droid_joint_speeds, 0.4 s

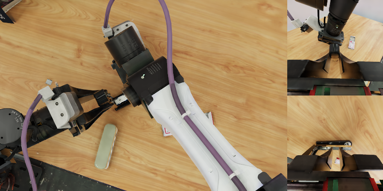R joints 51 122 97 -44 3 6, 291 50 49, 26 23 -94, 71 -70 2, 20. L joints -38 48 5 35 6 1, 224 108 121, 71 -69 -15, -69 -72 0, 28. Camera 155 -3 759, 16 6 -99, 32 -95 0

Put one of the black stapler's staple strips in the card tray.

[0.00, -0.01, 0.04, -0.06, 0.00, 0.00, 0.75, 0.00, 0.00, 0.00, 0.00, 0.00, 0.00, 0.81]
